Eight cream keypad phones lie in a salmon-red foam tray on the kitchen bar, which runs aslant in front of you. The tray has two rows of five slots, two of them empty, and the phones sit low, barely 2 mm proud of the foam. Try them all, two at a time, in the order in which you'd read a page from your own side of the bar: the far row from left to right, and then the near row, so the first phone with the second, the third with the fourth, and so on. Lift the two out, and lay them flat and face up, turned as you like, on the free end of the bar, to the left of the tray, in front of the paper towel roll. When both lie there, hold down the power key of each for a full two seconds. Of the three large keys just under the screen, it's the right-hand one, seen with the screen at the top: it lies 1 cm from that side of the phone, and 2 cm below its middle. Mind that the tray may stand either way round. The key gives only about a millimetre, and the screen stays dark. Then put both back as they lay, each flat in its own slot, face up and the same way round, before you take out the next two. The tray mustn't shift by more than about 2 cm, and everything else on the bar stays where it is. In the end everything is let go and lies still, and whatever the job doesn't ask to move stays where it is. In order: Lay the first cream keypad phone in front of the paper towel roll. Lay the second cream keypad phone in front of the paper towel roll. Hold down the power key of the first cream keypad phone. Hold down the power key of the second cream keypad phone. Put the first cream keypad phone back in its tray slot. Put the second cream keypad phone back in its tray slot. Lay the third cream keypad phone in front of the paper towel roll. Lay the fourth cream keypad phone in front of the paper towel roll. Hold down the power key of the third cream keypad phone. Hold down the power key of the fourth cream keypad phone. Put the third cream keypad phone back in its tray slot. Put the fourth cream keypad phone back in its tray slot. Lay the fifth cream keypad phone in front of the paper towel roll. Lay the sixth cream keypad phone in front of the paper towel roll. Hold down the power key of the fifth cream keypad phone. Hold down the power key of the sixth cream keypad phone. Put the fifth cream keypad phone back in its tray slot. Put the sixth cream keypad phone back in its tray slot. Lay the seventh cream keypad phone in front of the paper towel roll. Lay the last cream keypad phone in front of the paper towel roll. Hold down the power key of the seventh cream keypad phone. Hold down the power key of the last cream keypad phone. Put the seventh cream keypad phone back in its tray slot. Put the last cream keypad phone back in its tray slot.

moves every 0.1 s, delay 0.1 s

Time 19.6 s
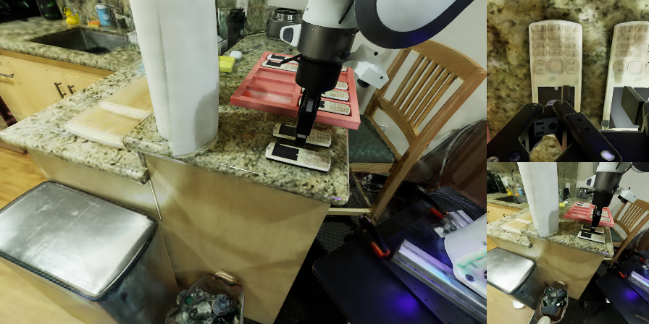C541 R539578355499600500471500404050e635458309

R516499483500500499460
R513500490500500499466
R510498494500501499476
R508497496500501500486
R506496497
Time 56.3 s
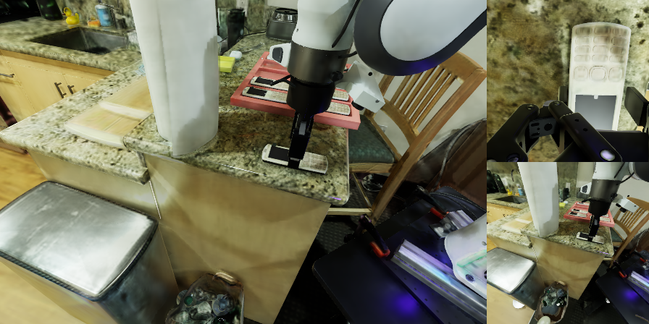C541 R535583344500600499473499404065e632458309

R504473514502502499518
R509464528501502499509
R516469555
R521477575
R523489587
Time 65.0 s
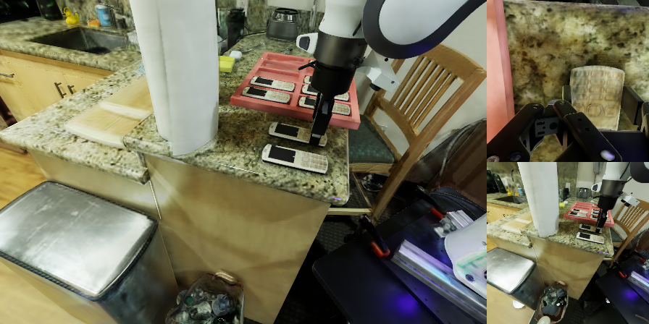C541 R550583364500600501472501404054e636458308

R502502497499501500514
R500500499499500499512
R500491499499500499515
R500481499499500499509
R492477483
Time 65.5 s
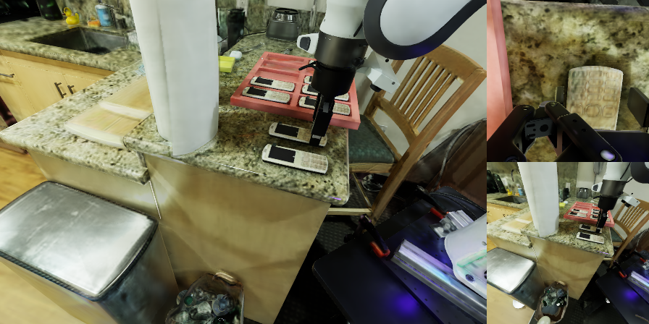C541 R549583363500600500471500404067e636458308

R485474467
R481480458500499499460
R481486456500498499460
R487493466500498499460
R493497477499499498460
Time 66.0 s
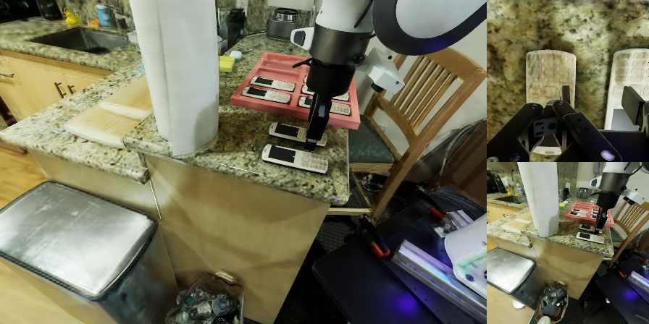C541 R543578352499600501472500404050e638458304

R497499488499499498460
R499500494499500498465
R500499497499500499476
R500499498499500499486
R500499498
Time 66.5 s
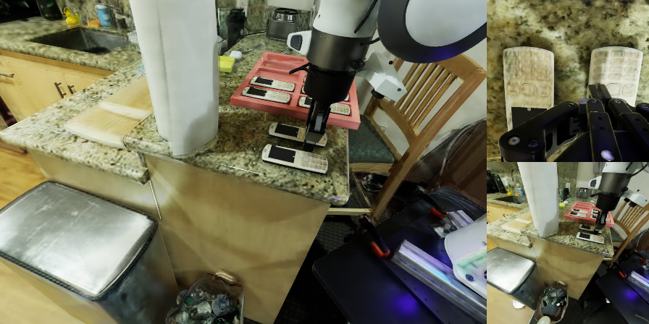C541 R542579348499600501473501404003e638458303

R500499498
R500499498
R500499498
hold
hold
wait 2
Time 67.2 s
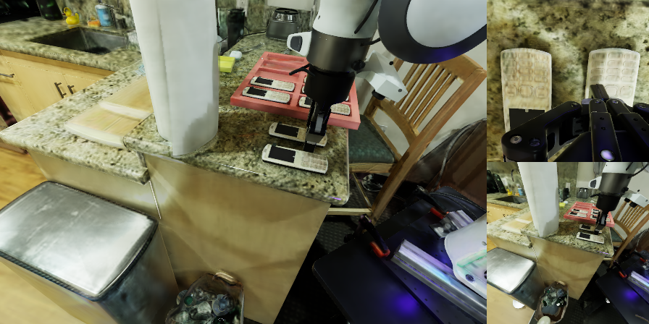C541 R542579347500600501473501404001e638458303

R499499501
hold
hold
hold
hold
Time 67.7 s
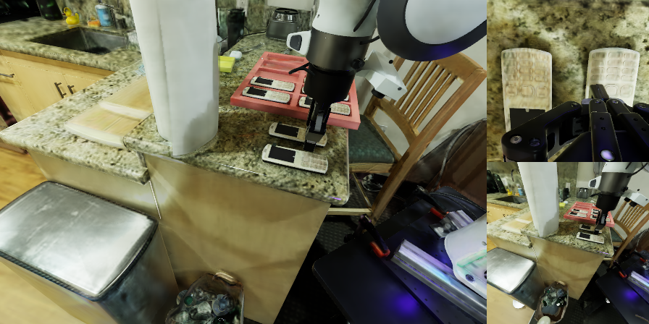C541 R542578347500600500473500404001e638458304

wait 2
R500504501
R500508501
R500513502
R500516502
R499514503
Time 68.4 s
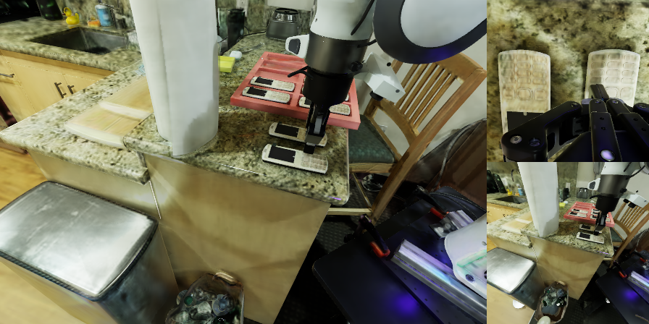C541 R542580347501600499473499404001e637458305

R499511503
R500509503
R500509503
R500509503
R500509503
R500509503
R501509503
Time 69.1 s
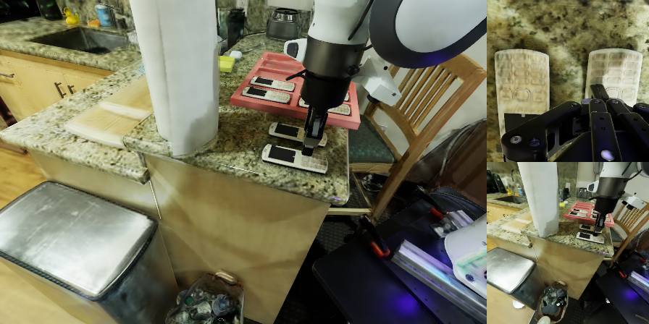C541 R541581347500600499473499404001e636458306

R501508502
R502508502
R502508502
R502508502
R502508502
R502508502
R502508502
R502508502
R502508502
R502508502
R502508502
R502508502
R502508502
R502508502
R502508502
R502508502
R502508502
R502508502
R502508502
R502508502
R501496501
R500484499
R504482516
R510481533
R516485548
R520489557
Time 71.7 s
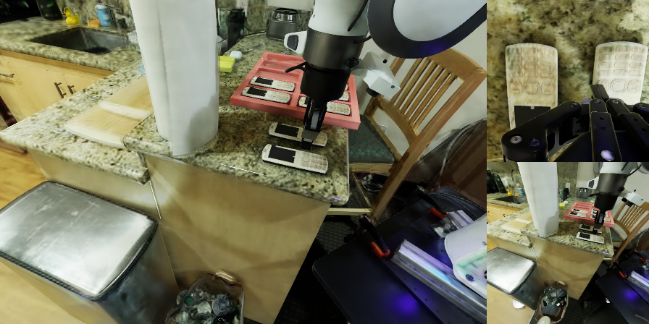C541 R541579351499600499472499404001e637458306

R519494551501499499500
R515497541
R509500528
R506501520501498498500
R503502514
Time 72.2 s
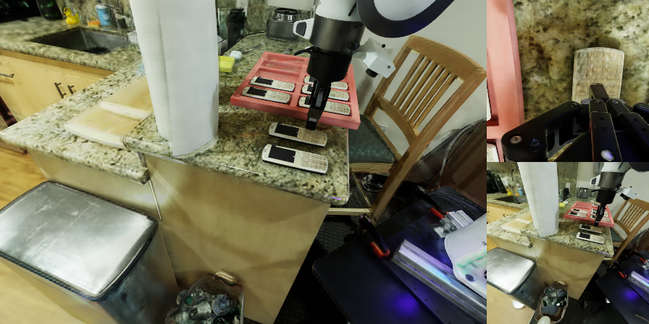C541 R547578366499600499469499405001e636458309

R502502511
R502500509
R501498508
R501497507
R501496507
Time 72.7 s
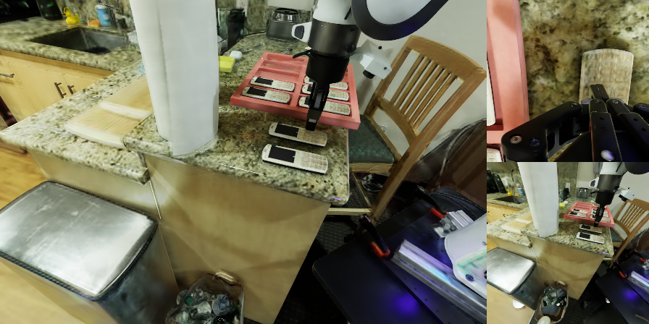C541 R547579368500600499469499405001e635458311

R501497507
R501497506
R501498504
R500499502
hold
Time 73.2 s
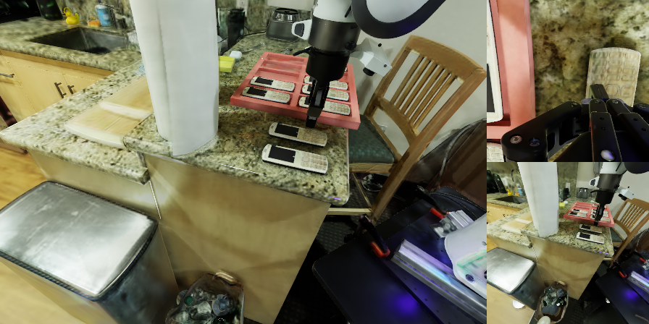C541 R547579370500600500471500404001e634458311

hold
hold
hold
hold
hold
hold
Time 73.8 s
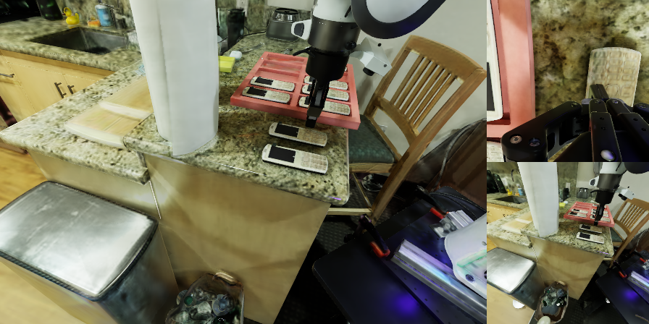C541 R547579370500600500472500404001e634458311

R500504500
R500508500
R500513500
R501517500
R501516499
R502513499
R501509499
R502508499
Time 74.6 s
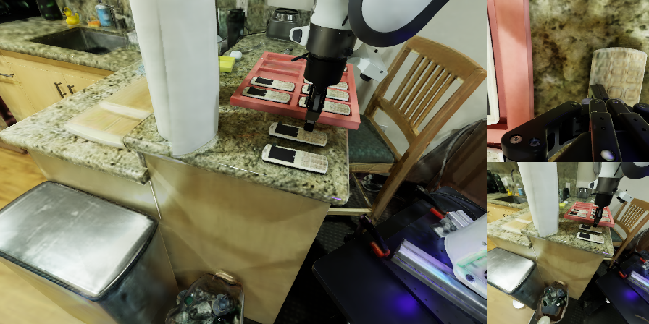C541 R547581370500600500472500404001e633458312

R502508499
R502508499
R502508499
R502508499
R502508499
R502508499
R502508499
R502508499
R502508499
R502508499
R502508499
R502508499
R502508499
R502508499
R502508499
R502508499
R502508499
R502508499
R502508499
R502508499
R502508499
R502508499
R502508499
R502508499
R501495498
R499481497
R489481477500501500540
R480481455499501500540
R474487436499501499540
R471492426499502499540
